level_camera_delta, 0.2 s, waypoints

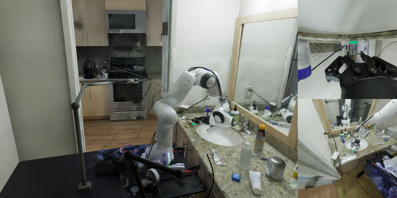R 401 693 1606, -68 24 69, -71 0 -70, 48. Camera 744, 0 30 95, 100 0 0

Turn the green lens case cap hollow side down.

R497536509500500499501
